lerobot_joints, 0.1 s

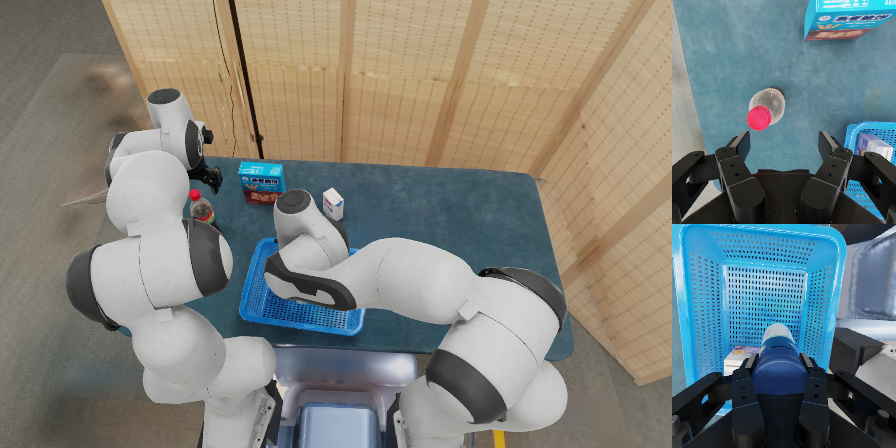R joints 22 -10 30 -140 7 132 91, 284 116 220, 0 1 -100, -100 -2 0, 42. L joints 14 -4 5 -126 2 123 -26, 491 426 282, 1 2 -100, -1 -100 -2, 71. Camera -191 -4 1203, 55 4 -84, 9 -100 2
{"right_j1.pos": 22.0, "right_j2.pos": -10.0, "right_j3.pos": 30.0, "right_j4.pos": -140.3, "right_j5.pos": 7.1, "right_j6.pos": 131.7, "right_j7.pos": 90.6, "right_grip.pos": 50, "left_j1.pos": 14.3, "left_j2.pos": -4.4, "left_j3.pos": 4.7, "left_j4.pos": -125.9, "left_j5.pos": 1.5, "left_j6.pos": 122.6, "left_j7.pos": -26.1, "left_grip.pos": 84}

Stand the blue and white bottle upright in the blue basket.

{"right_j1.pos": 22.2, "right_j2.pos": -10.4, "right_j3.pos": 29.8, "right_j4.pos": -140.8, "right_j5.pos": 7.2, "right_j6.pos": 131.5, "right_j7.pos": 90.5, "right_grip.pos": 3, "left_j1.pos": 14.8, "left_j2.pos": -3.0, "left_j3.pos": 5.4, "left_j4.pos": -122.9, "left_j5.pos": 0.3, "left_j6.pos": 120.0, "left_j7.pos": -22.1, "left_grip.pos": 84}
